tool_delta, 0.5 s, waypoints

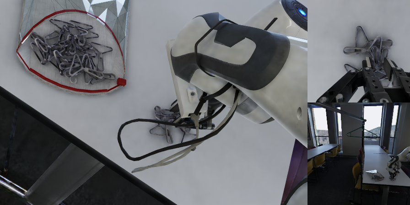R 417 677 425, 1 100 0, -20 0 98, 27. Camera 696, 41 76 50, 88 -47 0

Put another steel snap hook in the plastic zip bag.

R500498499501501500473
